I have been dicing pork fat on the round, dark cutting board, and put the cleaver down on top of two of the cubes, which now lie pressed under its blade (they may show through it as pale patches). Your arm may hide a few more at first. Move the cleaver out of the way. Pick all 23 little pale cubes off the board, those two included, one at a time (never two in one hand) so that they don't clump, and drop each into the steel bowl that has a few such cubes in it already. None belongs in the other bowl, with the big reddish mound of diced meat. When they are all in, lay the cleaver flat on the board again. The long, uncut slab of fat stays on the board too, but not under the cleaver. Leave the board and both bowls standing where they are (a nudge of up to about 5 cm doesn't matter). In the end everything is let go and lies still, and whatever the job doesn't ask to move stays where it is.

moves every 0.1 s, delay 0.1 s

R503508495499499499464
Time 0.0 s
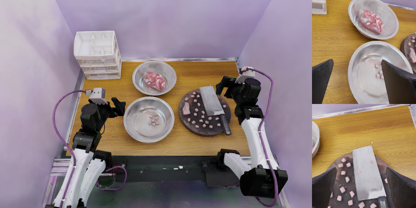C561 R598677382501537593599515494086 L456678356527524593594474479086

R506515490498498498464
R508524484497497496475
R511526481498496495500
R510527481499495494500
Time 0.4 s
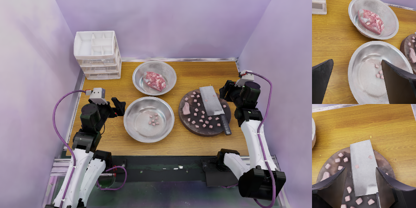C561 R599684378500541591599514493050 L456678356527524593594474479086

R509527482500494494500
R508527485500494494500
R508525487501493494500
R507523489502493493500
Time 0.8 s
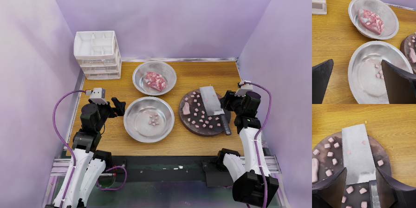C561 R602694372500546589599511495050 L456678356527524593594474479086

R507523490503493493500
R505521493503493493500
R505517496504493494500
R505512498504494494500
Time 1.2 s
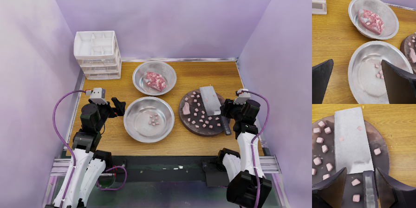C561 R605707366498550587600507498050 L456678356527524593594474479086

R503503501505495495500
R502501502505496496500
R502500503506496496500
R503502503505497497500
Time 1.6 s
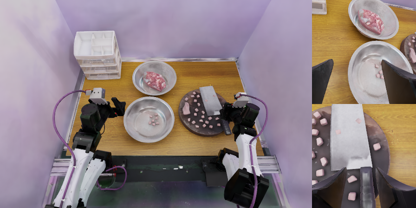C561 R605711365496550587600505501050 L456678356527524593594474479086

R503502502505498497500
R503500503505498497500
R503500503504498497500
R504500502504498497500
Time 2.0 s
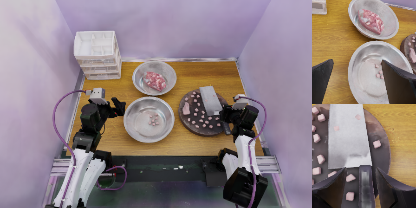C561 R605715364496550587600504502050 L456678356527524593594474479086

R503499503504498497500
R502498503504498498500
R502496504504498498500
R502494504504498498500
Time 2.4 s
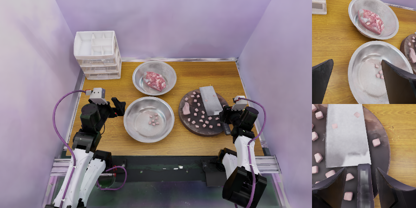C561 R606716364496549587600504502050 L456678356527524593594474479086

R502494504504498498500
R501495504503498498500
R501496503503499498500
R500498502
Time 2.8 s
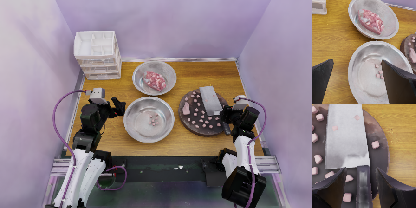C561 R606715364496547588600502503050 L456678356527524593594474479086

hold
hold
hold
hold
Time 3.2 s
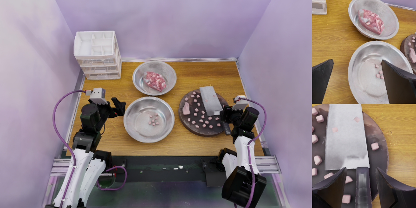C561 R606714365496546589600501504050 L456678356527524593594474479086

hold
R501508500499500501490
R502516500499500501490
R502523500499500501493
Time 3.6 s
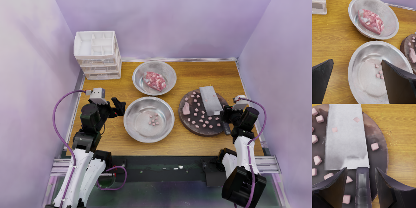C561 R606715365496546589600501504044 L456678356527524593594474479086

R502524500
R502518501
R503510503504500498500
R504504505505500498500
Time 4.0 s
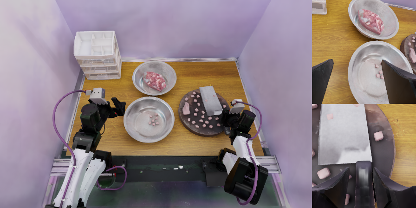C561 R606725364495550587600504504040 L456678356527524593594474479086

R504501505504500498500
R503501504503500499500
R503502503
R502506502
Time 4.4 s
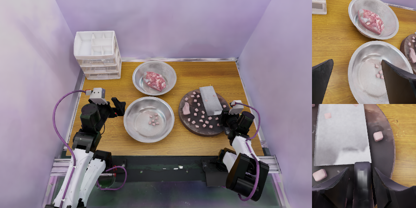C561 R606726364495548588600502504040 L456678356527524593594474479086

R502506501
R502504501
R502503500
R501503499
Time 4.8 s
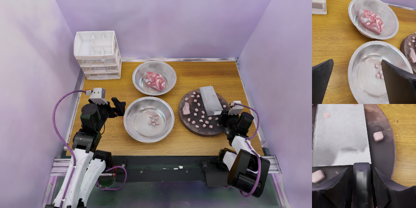C561 R606728365495546589600502505040 L456678356527524593594474479086

R501503499
R501503498
R501503498
R501503498
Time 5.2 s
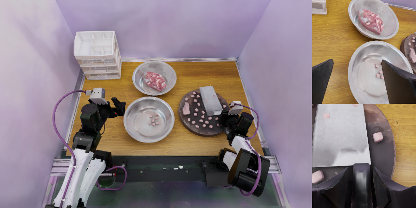C561 R606728365495545589600501505040 L456678356527524593594474479086

R501503498
R501503499
R500503499
R500503498
R500503498
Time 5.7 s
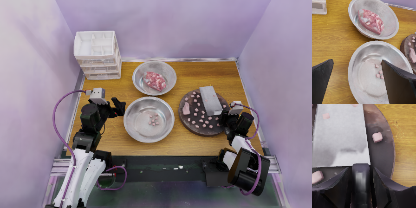C561 R607728365495545589600502505040 L456678356527524593594474479086

R500503498
R500503498
R500503498
R500503498
R500503498
R500502498
R500502498
R500503498
R500502498
R500502498
R500502498
R500502499
R500502499
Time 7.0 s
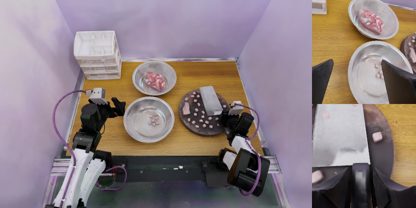C561 R607728365495545589600502505040 L456678356527524593594474479086

R499502499
R499502499
R499502499
R499502499499500500460
R499502499499500500460
R498502499499500501472
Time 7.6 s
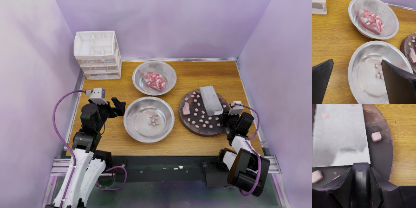C561 R607728365496545589600501504029 L456678356527524593594474479086

R498502499499500501471
R498502499499500501471
R498496500
R499489500501500501490
R499481501502500501490
R500472503504500501490
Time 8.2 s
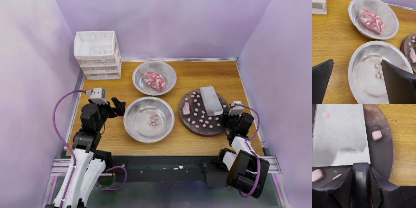C561 R607728364496546588600501504030 L456678356527524593594474479086

R501460507508499500490
R502447510512499500490
R504434514517499499490
R505423517522498498490
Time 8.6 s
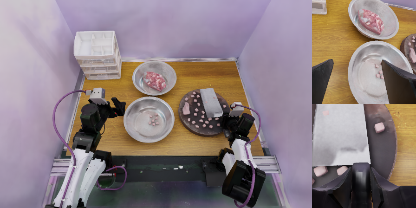C561 R606727360496551586600505502030 L456678356527524593594474479086

R505426521523497497490
R505429525524496495490
R504433528523495494490
R504435529523495493490
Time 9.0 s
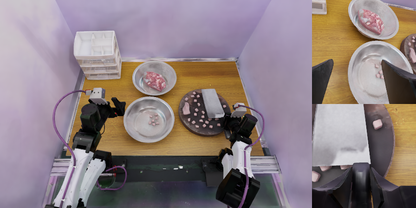C561 R606725357496552585600508499030 L456678356527524593594474479086

R506433530524495493490
R506433531525495492490
R506436529524496492490
R506446525522497492490
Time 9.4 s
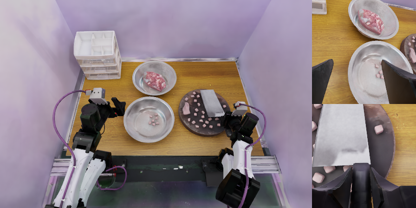C561 R605720359494549587600509501030 L456678356527524593594474479086

R507459520518498493490
R507469516514499493490
R507476512511500494490
R508481510509501495490
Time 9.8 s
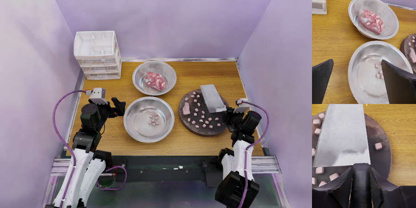C561 R605712363492540592600507505030 L456678356527524593594474479086

R507485508507501495490
R506489506506501496490
R504493504504501497490
R503496502502501498490
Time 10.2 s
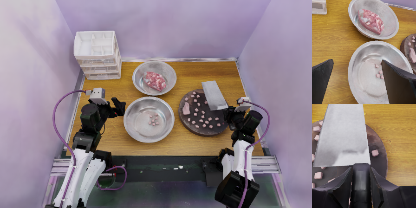C561 R606709364494534594600504505030 L456678356527524593594474479086

R502499501
R501502500
R501502499
R501502499
R501502499
R501502499
R501502499
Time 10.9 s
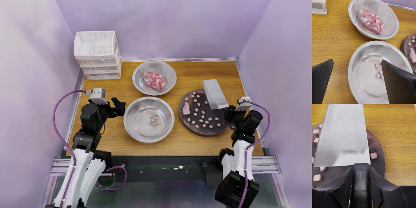C561 R607707365494533594600503505030 L456678356527524593594474479086

hold
hold
hold
hold
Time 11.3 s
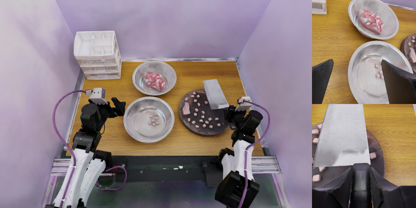C561 R607708365495533594600502504030 L456678356527524593594474479086

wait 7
R502501506
R505501512499499500490
R509500521499498500490
R514495530
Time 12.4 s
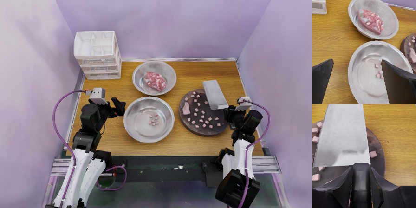C561 R607710366495536593600504504030 L456678356527524593594474479086

R517489538504496497490
R519485543507495496490
R520482547509495495490
R517483547509493496490
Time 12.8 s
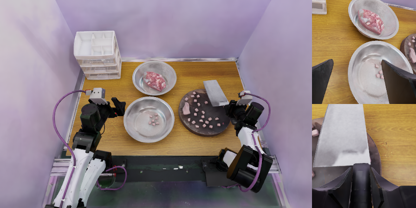C561 R612713375493542590600507505030 L456678356527524593594474479086

R515485545509493496490
R514487545509492497490
R513491544508492498490
R513494543508492498490
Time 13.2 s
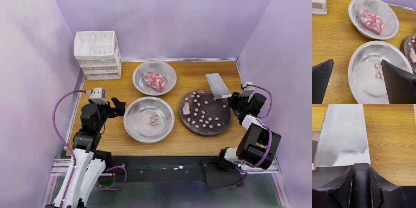C561 R618713388491540591600505508030 L456678356527524593594474479086

R513497542507493498490
R512499541507493498490
R512502540507493498490
R511504539507492499490
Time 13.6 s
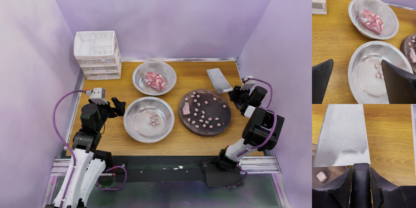C561 R624716400488539591599505511030 L456678356527524593594474479086

R510508537506492499490
R510510536506492499490
R509514533506492499490
R507516529506493499490
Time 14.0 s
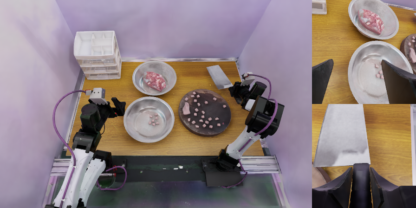C561 R628722412485538591599505515030 L456678356527524593594474479086

R503510520505494499490
R501510513505494499490
R499507510505494499490
R499504510506495499490
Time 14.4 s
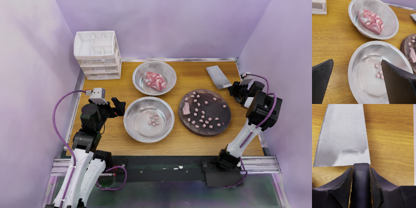C561 R630729417483538591598505517030 L456678356527524593594474479086

R498506507505495499490
R498506505504496500490
R497504504505496499490
R497503504505496500490
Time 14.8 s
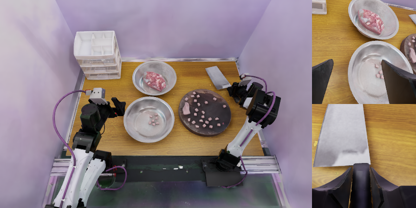C561 R631733419482537591598504518030 L456678356527524593594474479086

R497504502504496500490
R496505501503496500490
R496507500502496501490
R497508500501497501490
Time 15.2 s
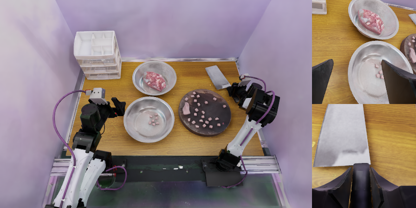C561 R631734420482534592598503519030 L456678356527524593594474479086

R497508499501497501490
R497507498
R496506497
R496505496
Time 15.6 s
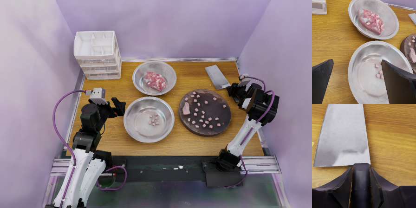C561 R631734421481533593598502520030 L456678356527524593594474479086

R497505496
R496505496
R497505496
R498505497
R498504497
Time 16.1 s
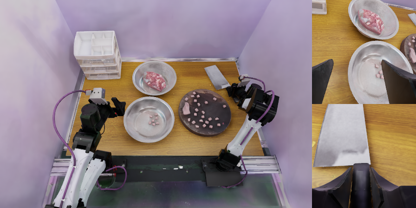C561 R630735421479532592598502521030 L456678356527524593594474479086

R499503497
R499503497
R499503497
R499503497
R499503497
R499503497
R499503498
R499503498
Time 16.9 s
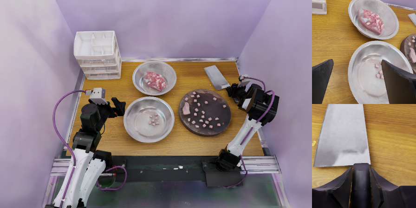C561 R630735420479532592598503522030 L456678356527524593594474479086

R499502498
R499502498
R500502499
hold
hold
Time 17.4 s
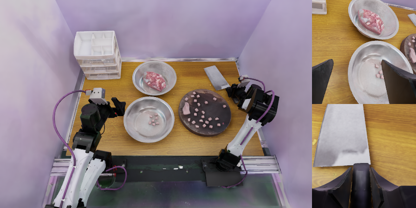C561 R630735420479532592598503522030 L456678356527524593594474479086

hold
R500500500499500500521
R500500500499500500521
R500500500499500500521
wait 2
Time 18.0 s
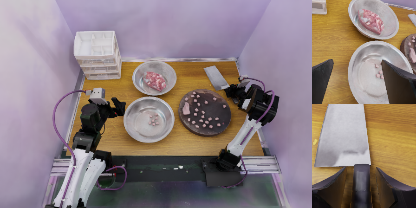C561 R630735420478532592597503522050 L456678356527524593594474479086

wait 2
R502491498
R502481496
R503465494
R504454492
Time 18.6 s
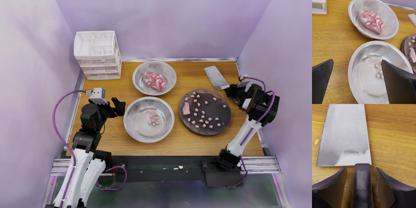C561 R630733419478533592597503522050 L456678356527524593594474479086

R504454490
R502460489
R490478484493501502479
R479489480488502502479
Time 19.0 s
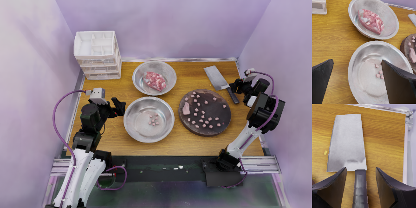C561 R631717417480531593598500521048 L456678356527524593594474479086

R468499475485502501485
R461508469483503500500
R464519472484503501500
R466525470482504501500
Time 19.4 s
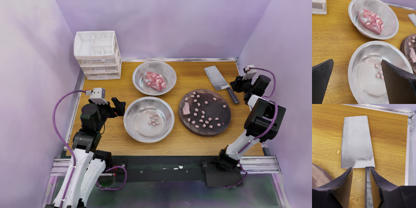C561 R624709412481536591598500521029 L456678356527524593594474479086

R469526469481506500500
R465525465480506500500
R461521464481506499500
R463520464481507499500
